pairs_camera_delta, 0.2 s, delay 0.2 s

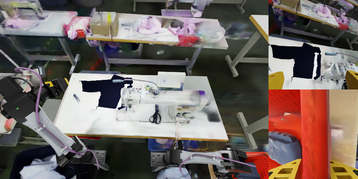R 645 623 993, 53 67 52, -82 26 51, 23. L -342 -34 631, 29 -51 81, 91 -12 -39, 75. Camera 1306, 0 -56 -83

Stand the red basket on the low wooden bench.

R: position x=-6 y=+12 z=-5 rotation rx=-6.2 ry=+2.3 rz=+2.6 grip=-23 | L: position x=+0 y=+0 z=+0 rotation rx=+0.1 ry=+0.0 rz=+0.1 grip=+1
